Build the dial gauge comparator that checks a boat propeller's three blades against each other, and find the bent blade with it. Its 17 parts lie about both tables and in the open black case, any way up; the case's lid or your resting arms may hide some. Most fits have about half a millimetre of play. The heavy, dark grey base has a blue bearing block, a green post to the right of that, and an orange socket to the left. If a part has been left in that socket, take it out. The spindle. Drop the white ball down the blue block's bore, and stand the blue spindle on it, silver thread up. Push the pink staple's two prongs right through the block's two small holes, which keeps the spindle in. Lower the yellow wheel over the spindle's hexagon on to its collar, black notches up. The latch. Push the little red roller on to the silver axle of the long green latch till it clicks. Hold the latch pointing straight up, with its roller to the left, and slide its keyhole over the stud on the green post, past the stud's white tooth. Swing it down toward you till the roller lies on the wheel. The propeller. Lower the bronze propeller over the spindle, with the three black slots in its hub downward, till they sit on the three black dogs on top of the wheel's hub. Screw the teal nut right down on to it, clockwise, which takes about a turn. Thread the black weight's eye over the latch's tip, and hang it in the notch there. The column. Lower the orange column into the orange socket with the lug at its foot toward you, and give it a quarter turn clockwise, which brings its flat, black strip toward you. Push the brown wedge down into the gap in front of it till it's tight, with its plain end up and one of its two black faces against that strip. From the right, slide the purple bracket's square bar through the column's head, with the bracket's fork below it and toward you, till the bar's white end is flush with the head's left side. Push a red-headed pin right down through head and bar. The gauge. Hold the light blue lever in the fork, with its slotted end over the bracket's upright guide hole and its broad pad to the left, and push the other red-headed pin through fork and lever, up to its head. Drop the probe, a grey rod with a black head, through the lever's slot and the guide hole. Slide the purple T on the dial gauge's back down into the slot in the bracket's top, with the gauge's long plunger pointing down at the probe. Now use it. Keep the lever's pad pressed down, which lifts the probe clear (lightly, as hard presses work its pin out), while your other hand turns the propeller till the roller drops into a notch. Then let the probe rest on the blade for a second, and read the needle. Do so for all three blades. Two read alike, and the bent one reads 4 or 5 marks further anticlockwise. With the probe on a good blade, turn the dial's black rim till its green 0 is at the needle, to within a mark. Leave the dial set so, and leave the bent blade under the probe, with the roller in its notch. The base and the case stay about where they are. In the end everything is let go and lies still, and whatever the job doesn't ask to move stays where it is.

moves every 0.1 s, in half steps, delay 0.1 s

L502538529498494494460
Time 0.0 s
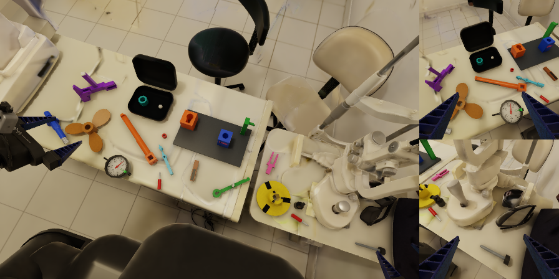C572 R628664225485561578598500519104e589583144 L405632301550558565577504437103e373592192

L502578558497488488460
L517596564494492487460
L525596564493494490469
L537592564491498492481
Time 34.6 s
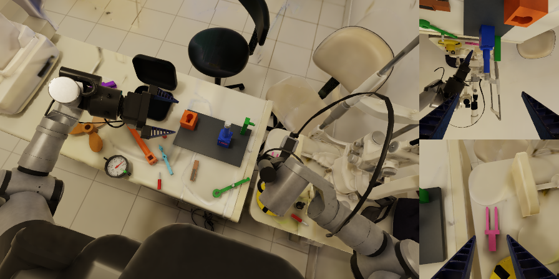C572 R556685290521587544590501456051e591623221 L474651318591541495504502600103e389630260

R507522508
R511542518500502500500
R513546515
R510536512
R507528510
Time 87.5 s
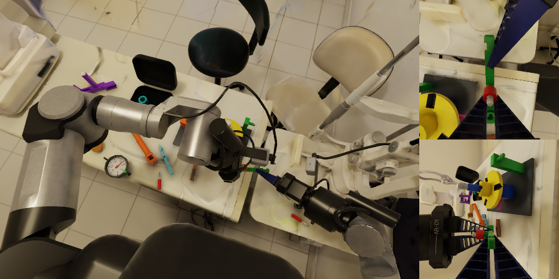C572 R534660279434541562546588490008e591631173 L524667280545589490482498402012e430601294

hold
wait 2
L500500500500500500514
L500500500500500500513
L500500500500500500511
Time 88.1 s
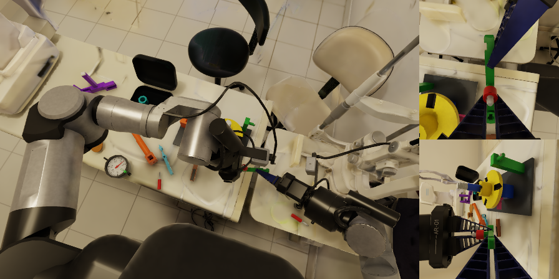C572 R534660279433541562546588490008e591631173 L524667280546589490482498402018e430600294

hold
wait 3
L484468503
L467436508
R469514501512518499492 L453440524496494499500
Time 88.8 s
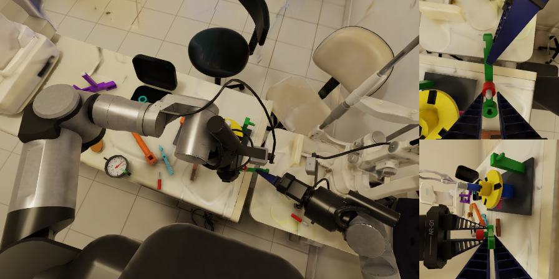C572 R534660279433541562546588490008e590632172 L522663280545589490483497402024e427599293

R440528501522536498492 L445462533491488498500
R416534485523540502492 L427478548484482496540
R424528489523540500492 L412482557477478494540e404510472
R452520485512534492492 L405486567476474495540e408512464
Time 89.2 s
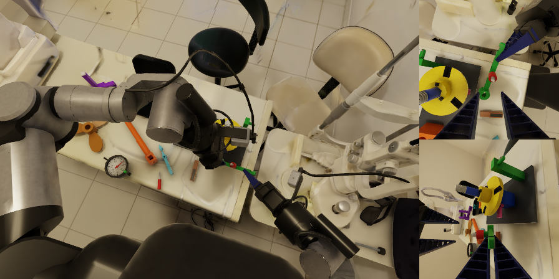C572 R524666280453532582547588492008e575639160 L509654288548586486491490401046e413594291

R481512485504530484492 L406486565476474497540
R529498500492514471492 L407484567478474496536
R562490513477502465492 L405484567477474494520
R589474543478494459492 L408488564478476496506
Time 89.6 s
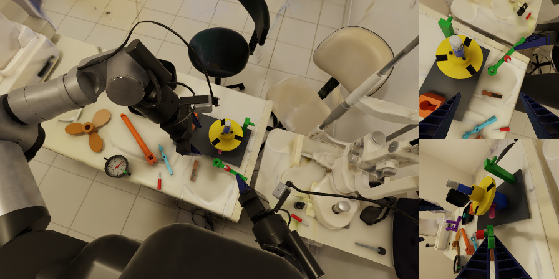C572 R524669278471541586559579482008e553646155 L490650300555582481506473404100e398594284

R587474554476486461492e622522648 L413488561478476496500
R583474570478486461492e634494674 L431490549482480497500e482510487
R579478579476488459492 L441492542485484498500e490512493
R560478591476488459492 L458494529489490497500
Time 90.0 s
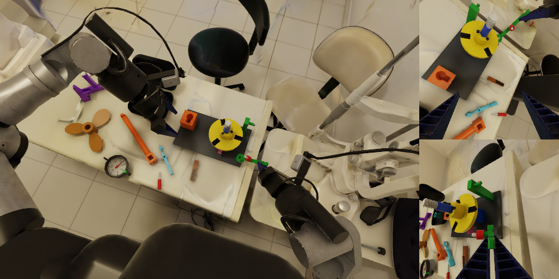C572 R541666289478564574580555475008e572648184 L474647311560577478518460410103e391593280

R552478599475490457492 L467496524491490498500
R535468600474494460492 L472498519494492500500
R528458598475498457492e509388672 L473498516494492500500
R507438575479504462492e493380648 L484500509496496499500
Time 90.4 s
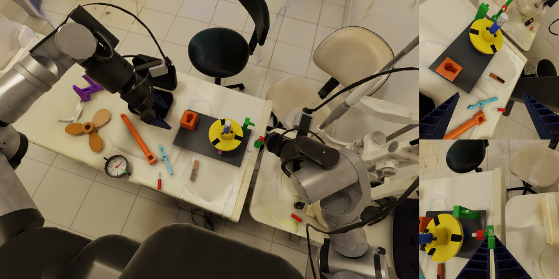C572 R550661308496581559593525473008e580635220 L468646316562575477523455414103e391594279

R499424552482508466492 L493502504
R483436536487506477492
R481456526492506486492
R482482516495504491492e490448530
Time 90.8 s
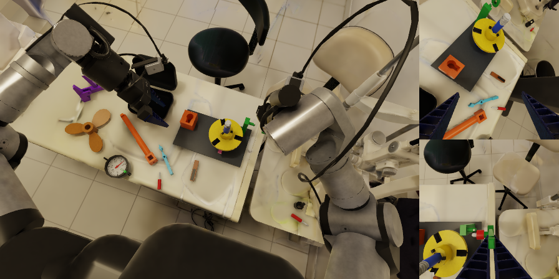C572 R548649317514586549595502468008e575616243 L467646317562575478524454414103e391594279

R481494514
R484508509
R480510510
R487506506e504478505
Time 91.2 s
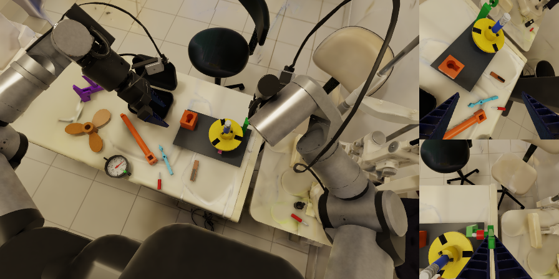C572 R544648320517586547594499467008e573610248 L467646317563575477524454414103e391594279

R497500503e509476504
R507498502
hold
hold
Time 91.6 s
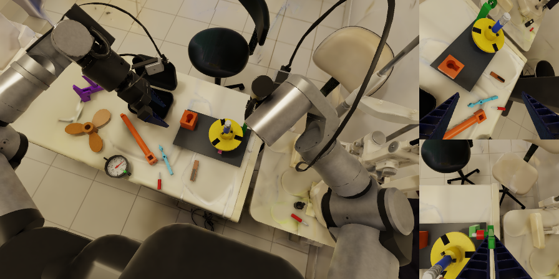C572 R543649320517586547594499467008e573608248 L467646317563575477524454415103e391594279

R500498500
R500496500502502499492
R498494501
R496496499e513466502
R494498502e515458502
R499496504
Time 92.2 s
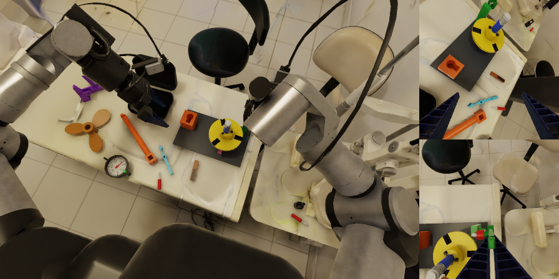C572 R542648320518586548594500466008e574605249 L467646317563575477524454415103e391594279

R494500502
R494500502
R492500502e507466502
R492500502e509460502
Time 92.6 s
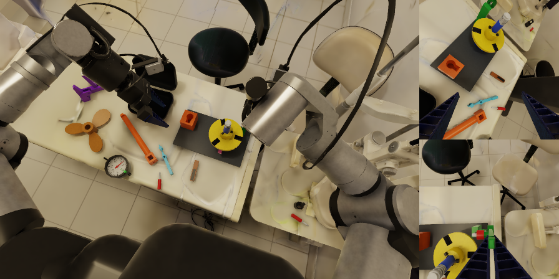C572 R541648321518586548594499466008e574602249 L467646317563575477524454415103e391594279

R499496502
R496500501
R494500502
R492500502e501474502
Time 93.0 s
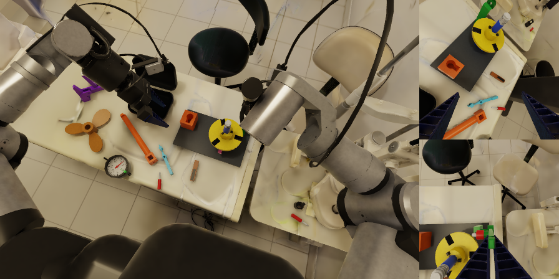C572 R540648321518586548594499466008e575597249 L467646317563575477524454415103e391594279

R495498504e501470502
R499498502
R496498501
R492498502
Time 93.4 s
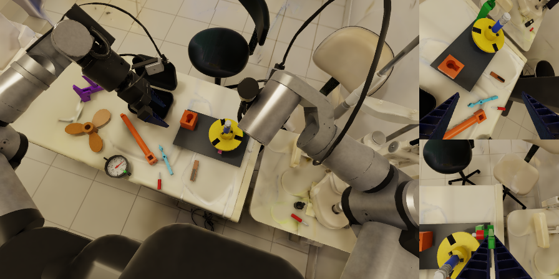C572 R539648321518586548594499466008e575593250 L467646317563575477524454415103e391594279

R493500504e497480503
R493500504e497478503
R499498502
R496498501
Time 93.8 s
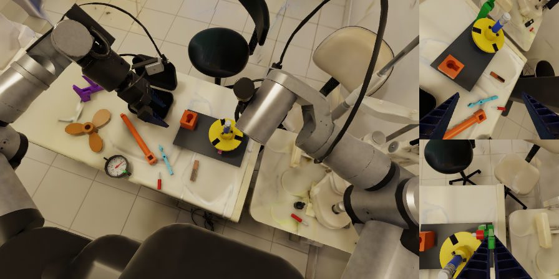C572 R538648322518586548594499466008e574591251 L467646317563575477524454415103e391594279

R494498502
R492498502
R493498504e495484504
R493498504e495482504
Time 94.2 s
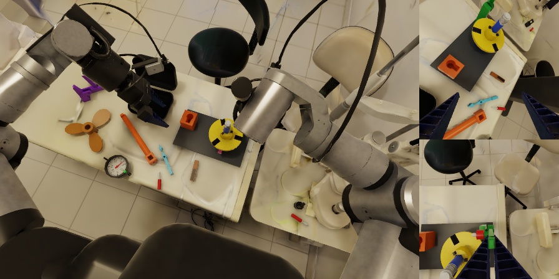C572 R536648322518586548594499466008e573591251 L467646317563575477524454415103e391594279

R497498503
hold
hold
hold
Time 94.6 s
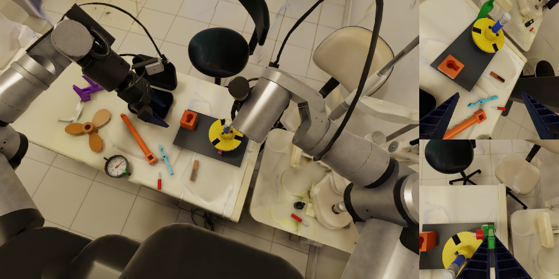C572 R536648323518586548594499466008e573589251 L467646317563575477524454415103e391594279

hold
R491502478495502504507
R485506454489504505500
R479514444485500506500
R480522445485500504500
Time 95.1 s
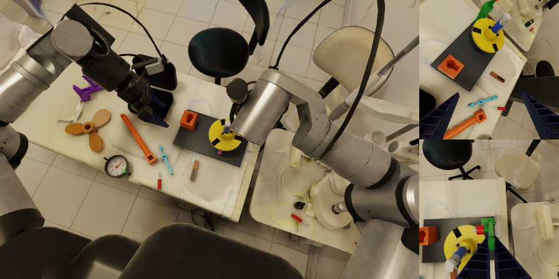C572 R534648318517588544593500465008e573589251 L467646317563575477524454415103e391594279

R483530449483500505500
R483536449483498505500e505496496
R484544453483500507500e507498496
R487546456485500504500
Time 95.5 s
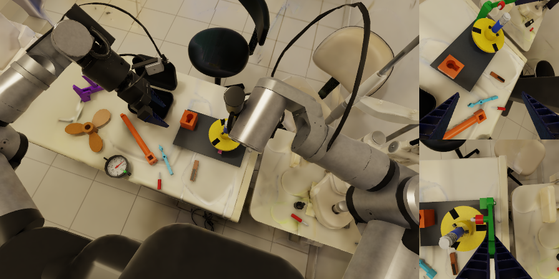C572 R530654308513593534593500464008e574589251 L467646317563575477524454415103e391594279

R489552462485500504500
R490556465483498505500
R492556473483500505500
R496554480485500504500
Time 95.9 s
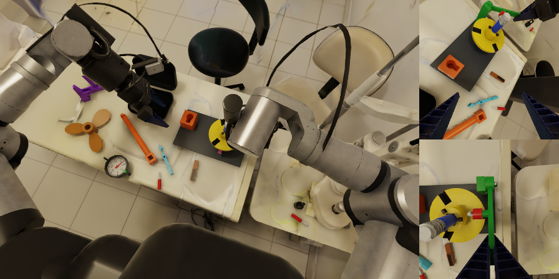C572 R528663301510596524594499465008e574593251 L467646317563575477524454415103e391594279

R498550486487500504500
R500544492491502505500
R501536496493502504500e496508501
R501530496492500502500e494506502
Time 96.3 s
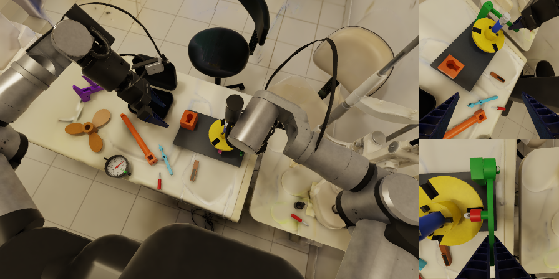C572 R527672299507598517594500465008e573597251 L467646317563575477524454415103e391594279

R503516497
R501506498
R501504498
R501504498
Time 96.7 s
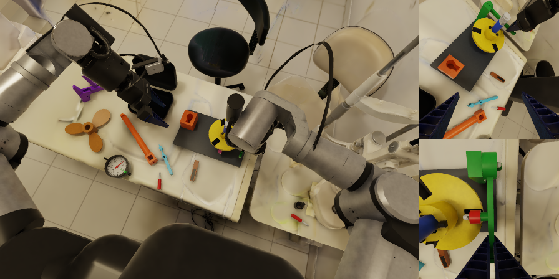C572 R527674299506599514594499465008e572597251 L467646317563575477524454415103e390594279

R501504498
R501504498
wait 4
R500500500500500500514 L457518504499488511465
R500500500500500500513 L415536508498476521465
R496462495500500500508 L391546511500472527477
R495422491 L395544510500472527495
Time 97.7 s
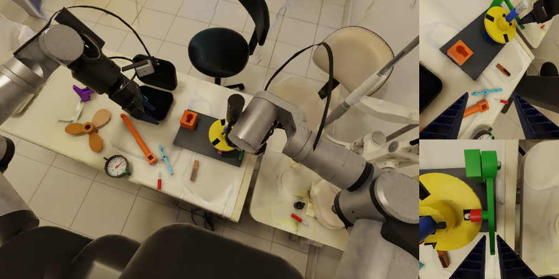C572 R527674298506599513594499465020e572597251 L456650318557580483537456418071e386591275

R495398497 L395544510500472529500
R496398499 L395544510500472527500
R497412503502500499540 L394544508498472528500e480488473
R497426505502500501540 L392544508498472528500e483494478
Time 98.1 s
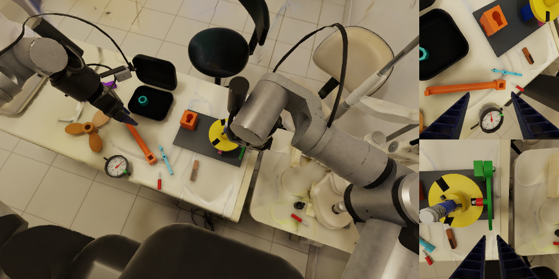C572 R527656296507599513594498465027e573588251 L434659320543590493561465428069e380585269

R501446502502500501540e499448496 L396542509499472525500
R501456502502500499540e498448494 L393542512500472527500
R503464503501500498539 L393542510500472527500
R501468502500500500523 L393540512500472527500
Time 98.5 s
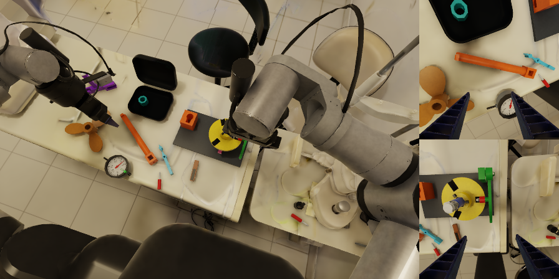C572 R526646297506599514594499465088e572579251 L413668322526597499579478443069e378584265

R500480500500500500508 L398538509499472525500
R500490500e498472494 L407538508500474523500
Re500472494 L423532508499480519500
R503496503 L437526506499484517500
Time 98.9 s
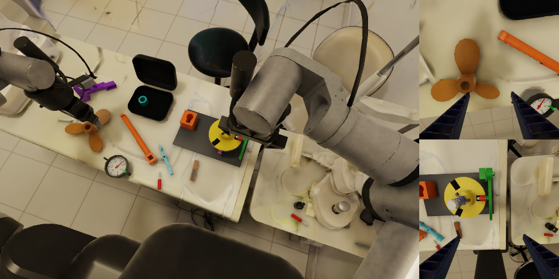C572 R526643297506599513594499465103e572576250 L393676324509600502591493458069e377585265

L454518505500486513500
L466512506500490508500
L473510506500492508500
Re498480494 L474510505500492508500
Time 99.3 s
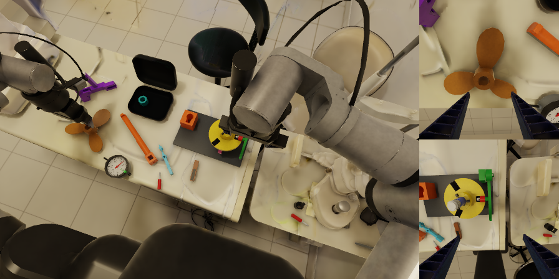C572 R526642297506599514594499465103e572574250 L384680325500600501594500467069e378588266

Re498480494 L484504503e498512499
R502498501 L494500502e497510497
R500500500
hold
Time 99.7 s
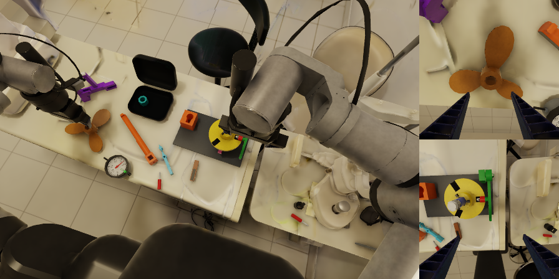C572 R526642297507599514594499465103e571572250 L381681325497600501595503469069e378589266

hold
hold
hold
hold
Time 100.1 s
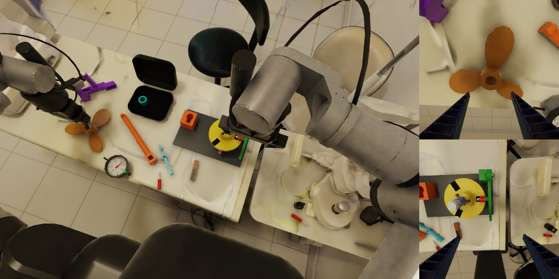C572 R526642297506599514594499465103e571572250 L381681325497600501595503469069e378590266

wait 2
L502524499501502498500
L502550499
L499554496
L499542498
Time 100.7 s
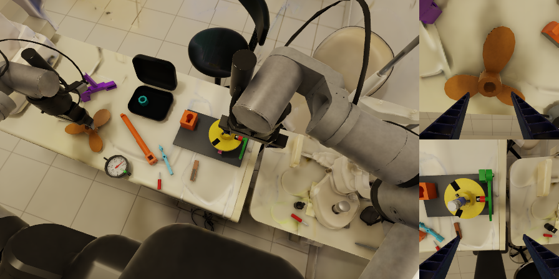C572 R526642297506599514594499465103e571572250 L382687325498600502595502469069e378593266

L498532501
L498528501
L498516501500500500460
L498506501500500500460
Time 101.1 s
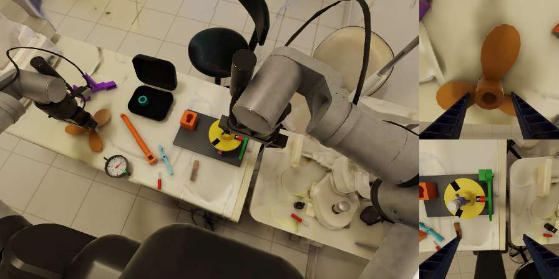C572 R526642297506599514594499465103e571572250 L382693325498600502595502469062e379596267

L498500501502502499460
L501500502502502499460
L501500502500500500460
L501500502500500500460
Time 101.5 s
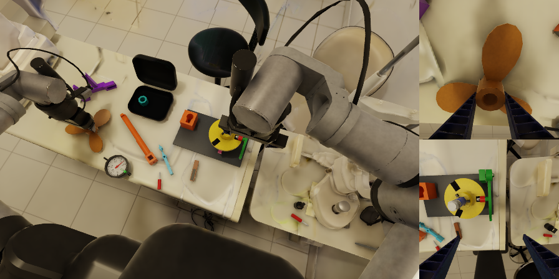C572 R526642297506599514594499465103e571572250 L382693325498600502595502468045e379596267

hold
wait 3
R508454498506500505500 L502466501
R515408494513498509500 L504434501
R517384495517496510500 L532428501502502499490
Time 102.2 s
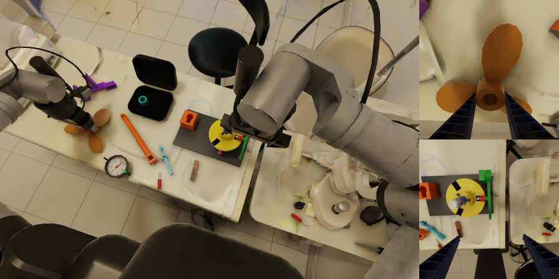C572 R528637296504599516594502465103e573570247 L382690324498600502595502468045e378595267

R517388493517496510500 L565442500502504499490
R517388495515496510500 L596452495499508498490
R515386494515494508500 L607452496500508500490
R511386495511492509500 L615454496500508500490
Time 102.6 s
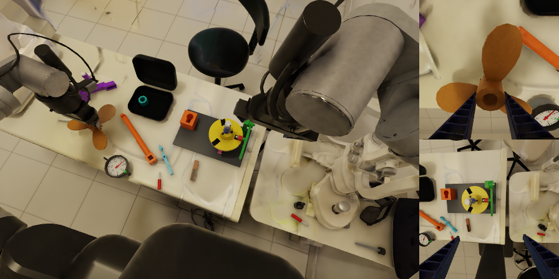C572 R531614295497596527594512469103e579561239 L395679323498600501594502466045e378589267

R509386495507488508500 L617454493499510498490
R509408502500486506500 L615454496499510498490
R507428504493486504500 L615454496502510499490e534530538
R516476512481486499500 L615454496502508499490e543530542
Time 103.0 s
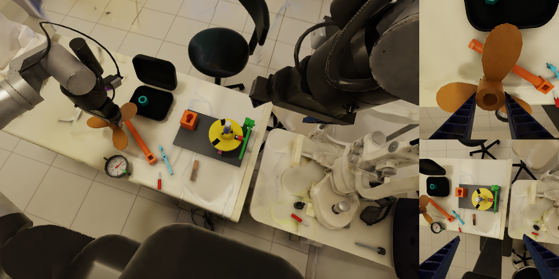C572 R534593294490595528596517478103e577554236 L418671321498600500592502462045e383591272

R526508519472486496500 L617452493501508498490
R532534518471494494500 L591460498502508499490
R536536517479500494500 L568470499500506500490
R533544513481500493500 L554476499
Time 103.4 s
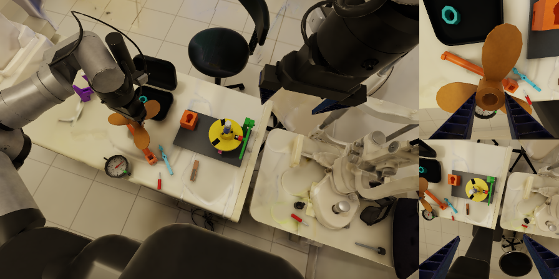C572 R538595297490599510598511485103e567551242 L438663320499600500590501457045e392595280

R532544511481500493500 L556476498500504500490e534480523
R546564507479502492500 L578468496500506500490e551476531
R562586507478506490500 L600458494500506500490
R564600498481508491500 L614454492499508498490
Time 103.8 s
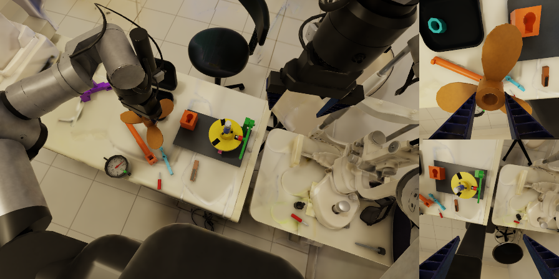C572 R546606299495600497599504485103e561553246 L452658319498600499589501455045e402593286

R558600491485510492500 L612454492500508500490
R543580483494508493500 L588462495e573468522
R527562480501506496500 L566470497502504499490e552462514
R520552477505504496500 L552474501
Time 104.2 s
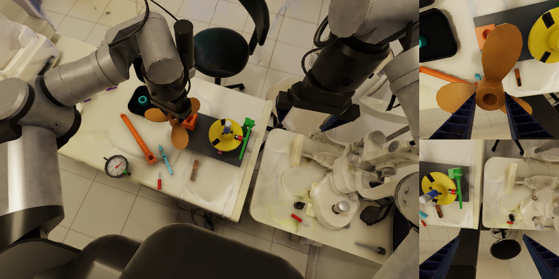C572 R556624298499600490598499478103e567560247 L472651317498600499587501450045e419590293

R520554475505504494500 L557474496499504498490
R517550472507504496500 L555474496
R512546469510506497500 L555476496500502500490e552464501
R509544468510506497500 L557476496500504500490e554458499
